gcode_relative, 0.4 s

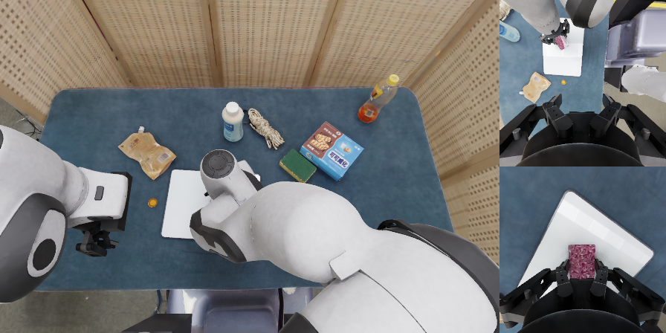R 439 42 23, 1 0 -100, -86 -51 -1, 52. L 324 247 309, -3 -2 -100, -100 -3 3, 85. Camera 230 -12 877, 36 -2 -93, 0 -100 3

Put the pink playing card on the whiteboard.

T1 G91 G1 X-0.5 Y-0.1 Z-3.0 A0.1 B0.2 C0.3 S85.0
